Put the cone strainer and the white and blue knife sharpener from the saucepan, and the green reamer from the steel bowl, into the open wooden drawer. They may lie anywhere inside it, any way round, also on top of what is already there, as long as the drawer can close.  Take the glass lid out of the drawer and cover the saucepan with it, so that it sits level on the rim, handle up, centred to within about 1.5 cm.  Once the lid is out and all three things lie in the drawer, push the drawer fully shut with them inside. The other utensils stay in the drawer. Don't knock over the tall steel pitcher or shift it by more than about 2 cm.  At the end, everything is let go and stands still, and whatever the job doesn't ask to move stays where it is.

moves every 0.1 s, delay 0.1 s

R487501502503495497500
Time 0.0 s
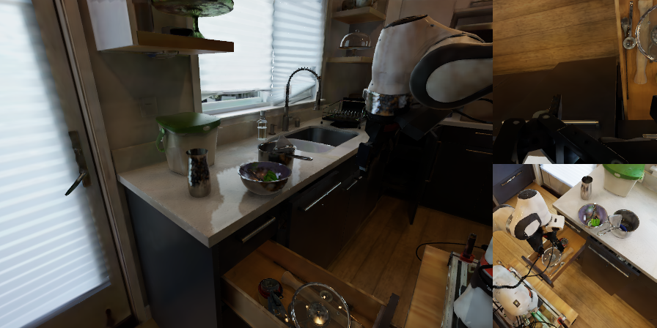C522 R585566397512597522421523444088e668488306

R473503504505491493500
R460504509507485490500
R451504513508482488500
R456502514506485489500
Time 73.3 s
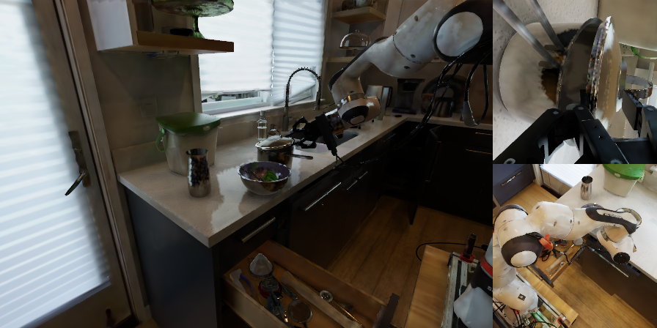C522 R544572496419548533456412518041e613483373

R516503496497502493500
R522502493498502495500
R526500490498501496500
R530489487498501497500
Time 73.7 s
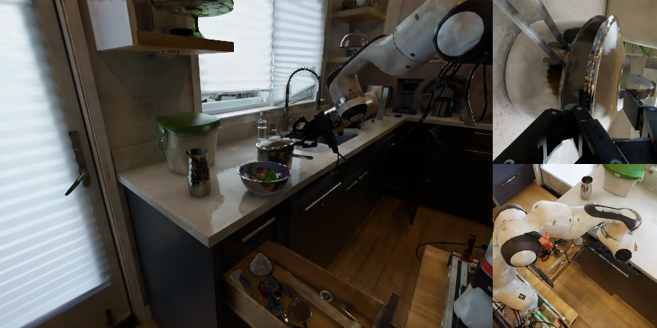C522 R545573496421552533452414520042e612483373

R531478484498501497500
R530472482498501498500
R527471481
R521483482498501498500
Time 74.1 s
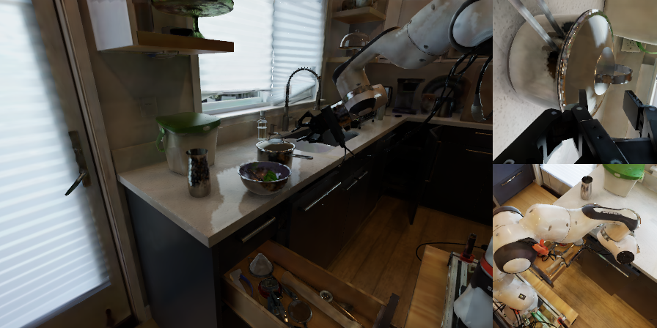C522 R552566495422552534451415519042e618480370

R516496484497501497500
R512507486497501497500
R510512488497501496500
R509514490497501496500
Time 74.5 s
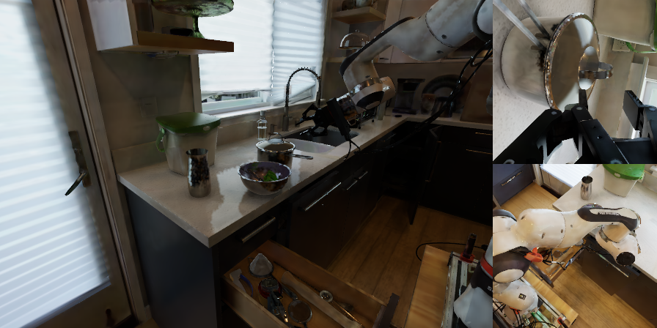C522 R554560493421551534453414519042e624478367

R509512491497501496500
R508508493498501497500
R506503495
R504500497
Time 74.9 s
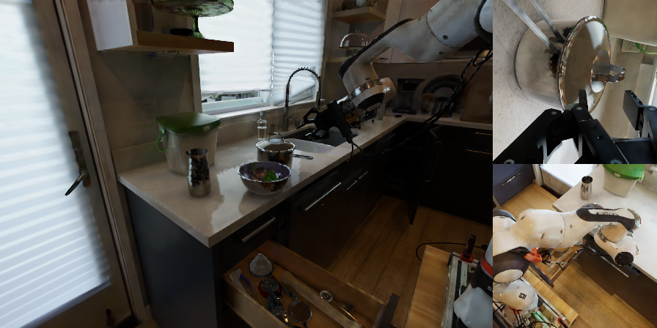C522 R556563492423554533450416521042e624478366

R502499499
hold
hold
hold
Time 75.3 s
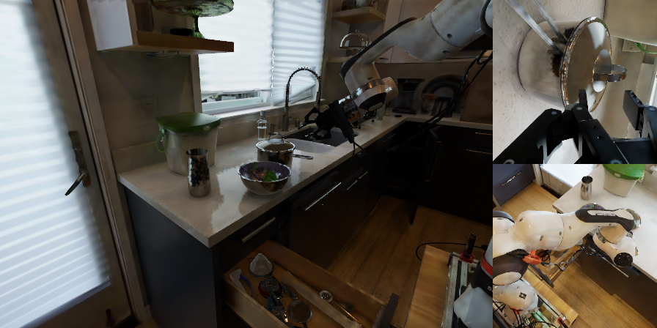C522 R557563491423554533450416522042e626477365

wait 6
R495501495502494496500
R491501488505487492500
R486500482507482489500
R483497480508479489500
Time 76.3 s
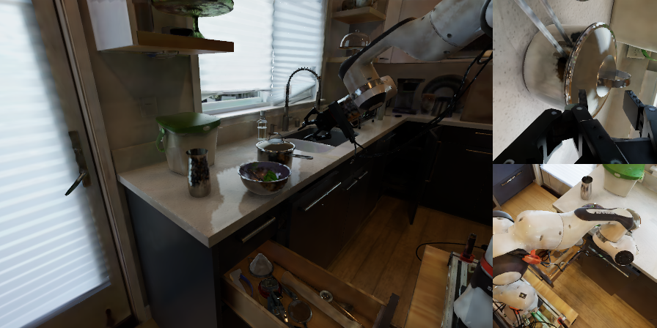C522 R556564489424558530444419517042e626477365

R482494479509477489500
R483494478509476489500
R483494478509476488500
R484495478509476488500
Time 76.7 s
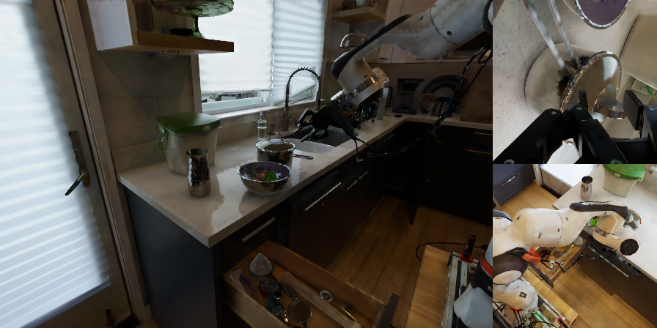C522 R551565483428567518432427498042e625477365

R483495478509476488508
R483495478509475489508
R484496479509475489512
R485496479508475488505
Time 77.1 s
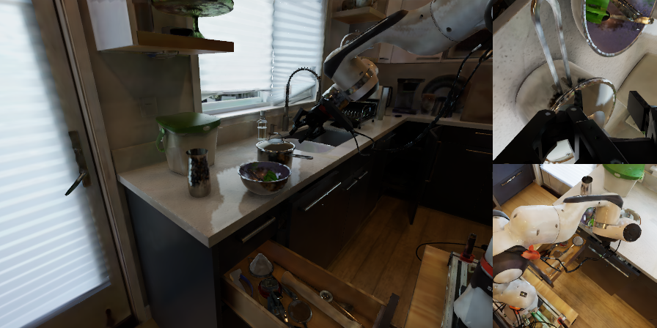C522 R547565476435576509425438477051e625477364

R485497480508475488510
R485498481508475488505
R485499483508475487511
R485500484508475487506
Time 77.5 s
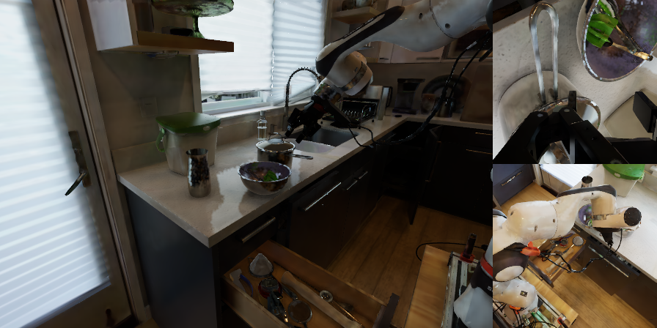C522 R543564470444583501426451455061e624477364

R484501485508475486511
R484503487508475486506
R484504488507475486506
R485504488507475486500
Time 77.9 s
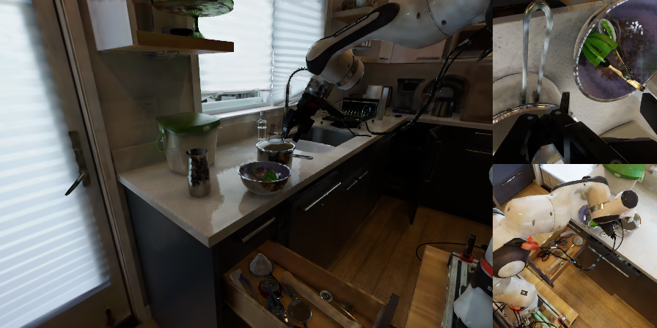C522 R538564464456590497432465435073e621477363

R485504489507475486500
R485504489507475485500
R485504489507475485500
R485503490507475485500
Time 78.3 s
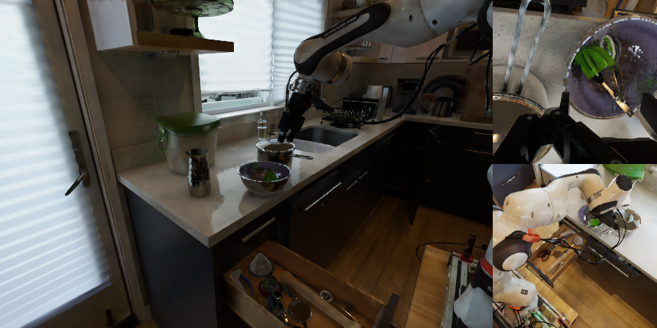C522 R534565460470595496445479419073e617479363

R485503491507475485500
R485503491506475485500
R490503495504482489500
R490503496503483490500
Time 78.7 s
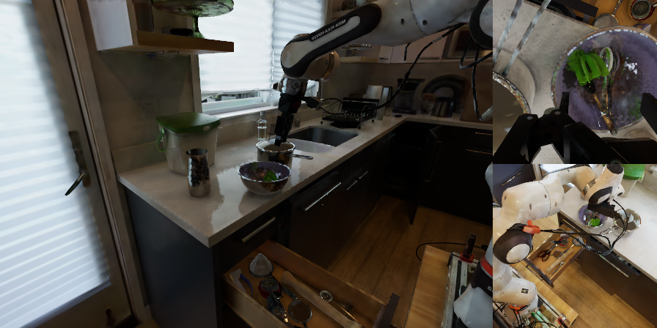C522 R530565456484599499463493408073e612480363

R493503497503484490500
R493502496503484490500
R494501497502487492500
R493501496502488493500
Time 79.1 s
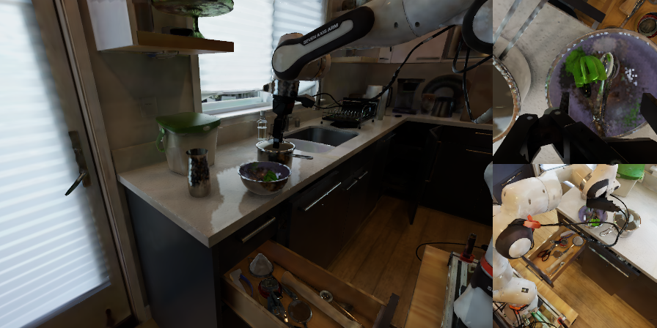C522 R527566454493600502475500403073e609481362

R494501497501488493500
R494501496502487492500
R493501496502487492500
R494501497501490493500
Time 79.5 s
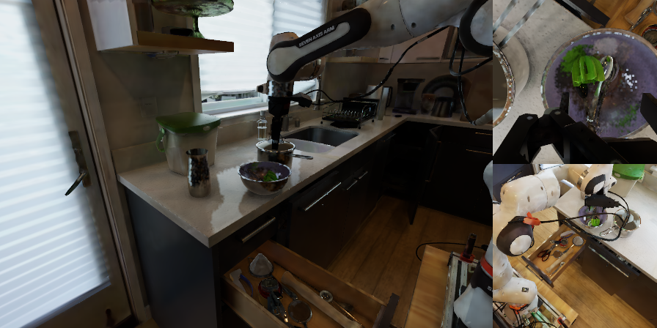C522 R526566453498600504484504401073e607482362

R496501498499493495500
R499501500499495497500
R501501502498496497500
R501500501498497498500
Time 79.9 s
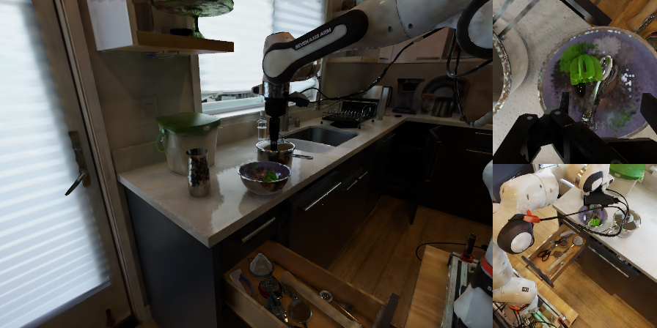C522 R524567452501600506489506401073e605483361

R501500501498497498500
R500501502499498498500
R499501502
R499501501
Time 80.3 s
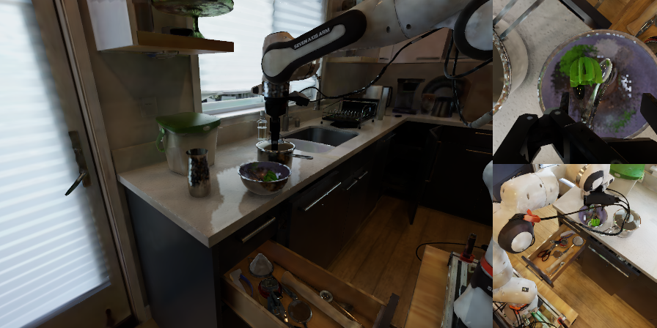C522 R525566452503600505492505400073e604483362

hold
hold
hold
hold
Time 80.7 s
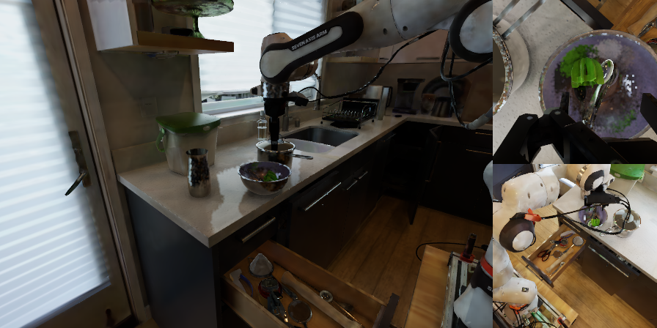C522 R525567453504600505492505400073e603484362

hold
R499510500500499501500
R498520501501498501500
R498535504502497500500
R497547506503496500500
R497543505502496500500
R498545506502497501500
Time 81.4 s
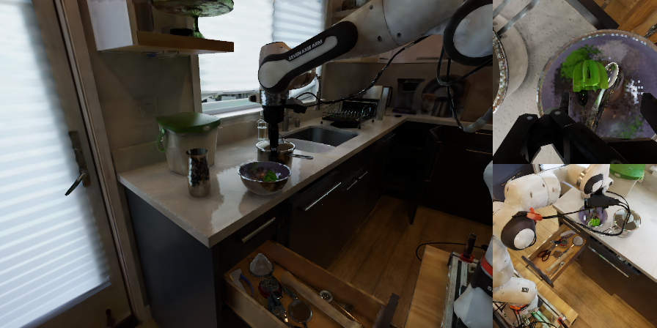C522 R524574454505600506495507400073e601485363

R497545506502497502500
R498535504502498503500
R498534503502498502500
R498532502501498503500
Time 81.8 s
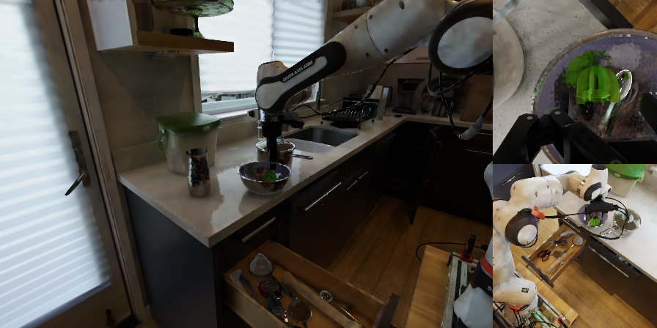C522 R524585456506599508498508400073e597488364

R498530502501499503500
R499530502501500503500
R500523501
R499517500e501501504
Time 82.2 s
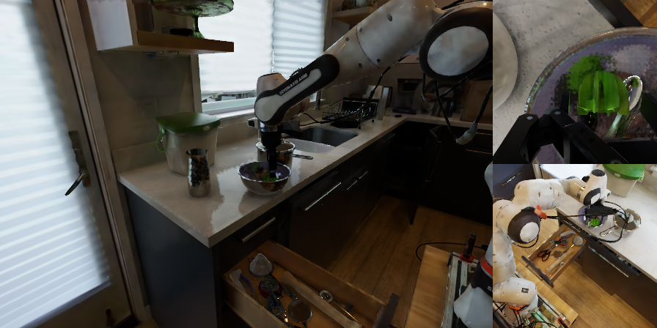C522 R524594457507599509499509400073e594490365

R499511499500500503500
R499507499500500503500
R501504500
R500503500
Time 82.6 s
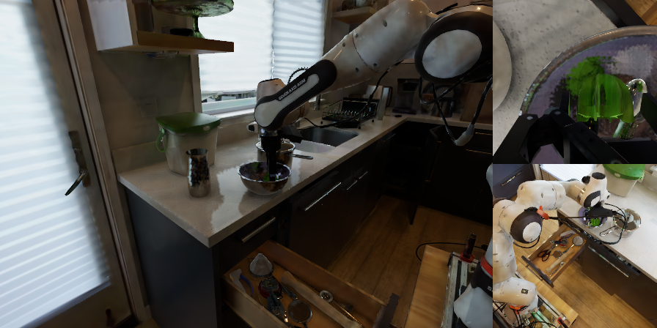C522 R524598457506600508499508400073e593491366

R499502499502499502500
R499501499502499502500
R499501499502499502460
R501501499501500502460
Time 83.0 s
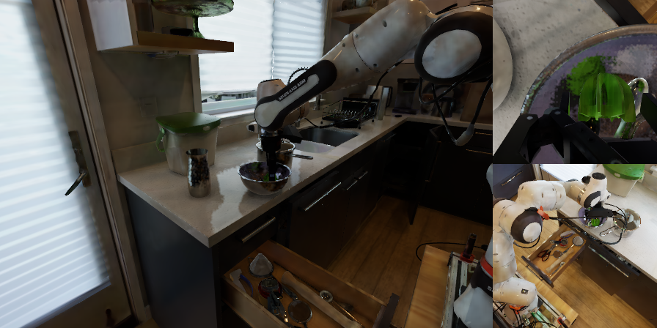C522 R523598457505600508499508400072e593491366

R502500498501500501460
R502498497500500501460
R502495496500500501460
R502493496500500500460
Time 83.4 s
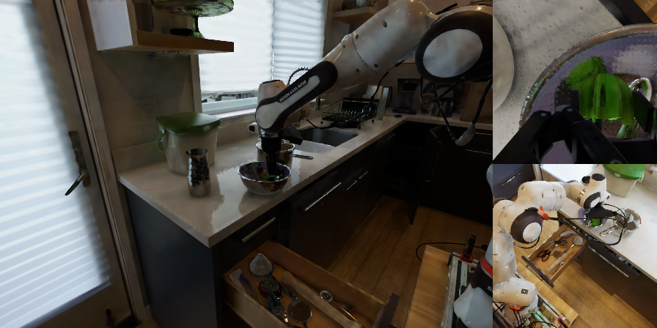C522 R523598458504599509499509400056e594491366

R501486496500500500460
R501480497
R505467491
R509456484
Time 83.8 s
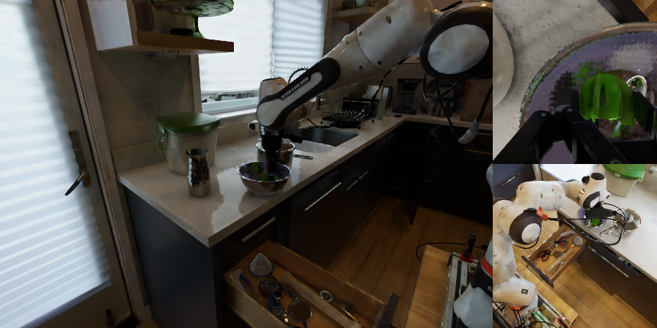C522 R523596457503600510500510400056e596489365

R517447470499502498490
R523442457498504498490
R522457464498504498490
R518473475499504498490
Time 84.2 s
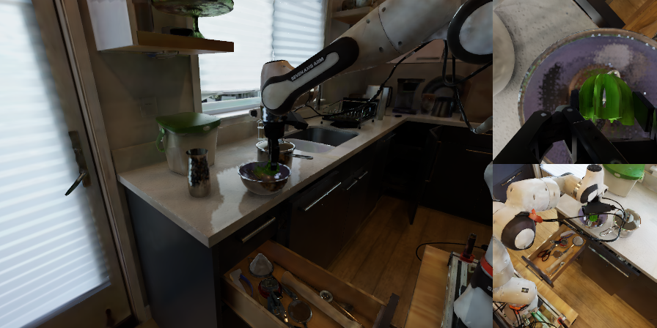C522 R524582450502600509501509400056e603484362

R515489488500504498490
R512499497500504497490
R508501500500503497490
R506500502501503497490
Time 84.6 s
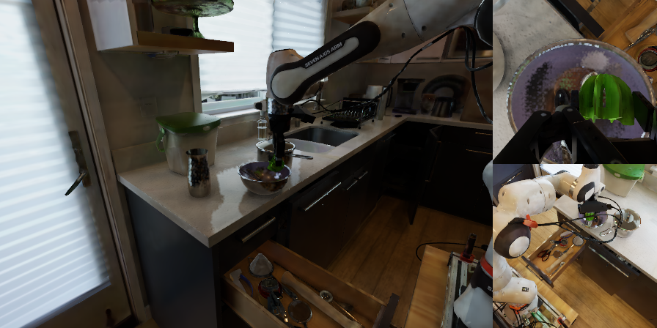C522 R527578445502600508500508400056e610480359

R503498502501502498490
R502498501
R501498501
R500498501
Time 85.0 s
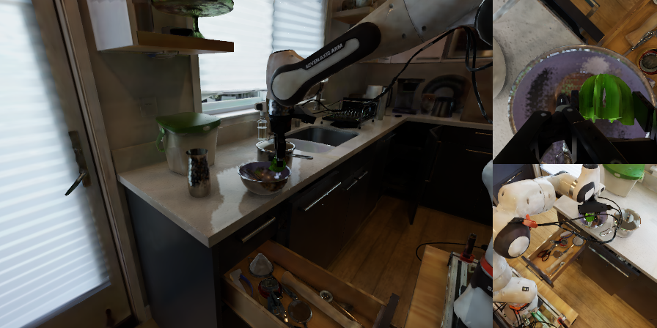C522 R529578445504600508498508400056e610480359

R499498501
R499498501
R499498501
R499498501
R499498501
hold
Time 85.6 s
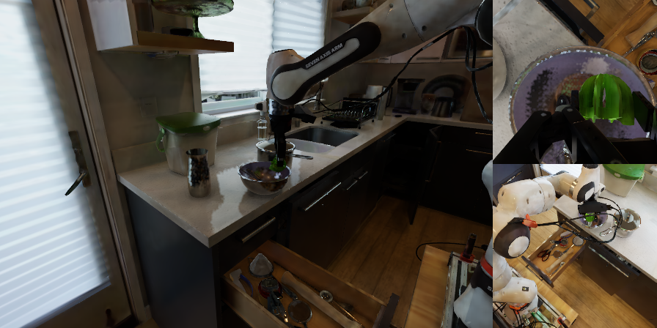C522 R529578445504600508498508400056e610480359

hold
hold
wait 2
R505495489500501499490
R510490477499502499490
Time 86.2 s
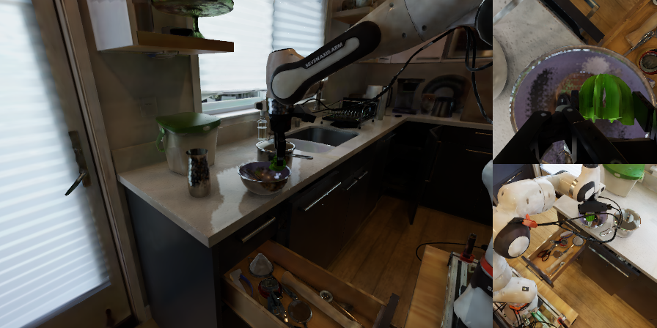C522 R529577445504600508498509400056e610480359

R515488463499504500490
R518488453498504501490
R522491447497504502490
R520495455497503503490
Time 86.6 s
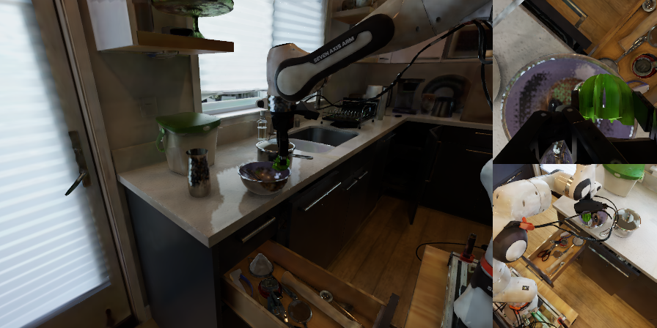C522 R531574438507599508495509401056e615478357

R520503455497503503490
R520511453498504502490
R520517449498504502490
R515515456499503502490
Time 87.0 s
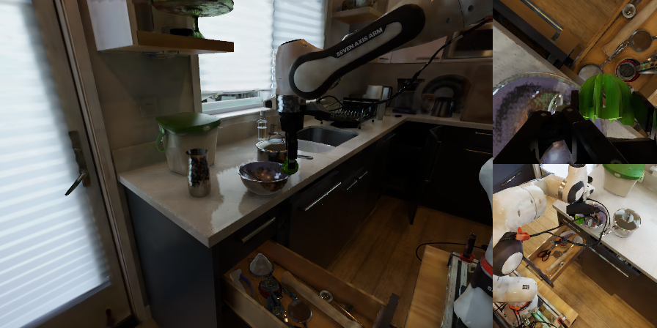C522 R537574427508600506490507401056e625475356

R513520459499503503490
R512525461499503504490
R512532460499503504490
R510528466500502504490
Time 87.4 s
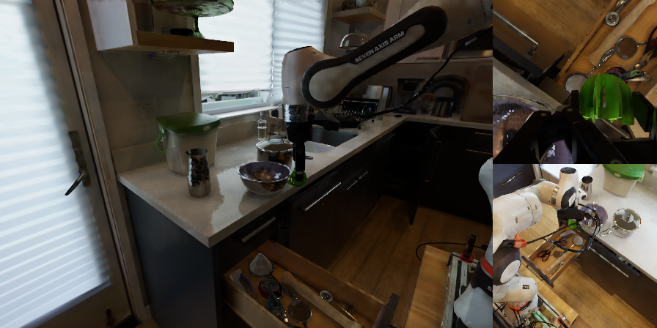C522 R541580416509600504487505401056e631474354

R509530467500502503490
R509532468500503503490
R509537467500503503490
R508531472500503503490
